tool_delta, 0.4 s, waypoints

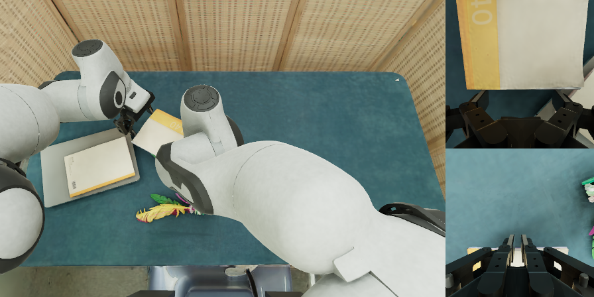R -63 757 289, -8 100 3, -49 -1 -87, 10. L -264 780 406, 10 99 -5, -50 1 -86, 85. Camera 851, 1 93 37, 100 -1 0

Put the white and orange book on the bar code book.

R436521510499498479500 L479563494502500476501
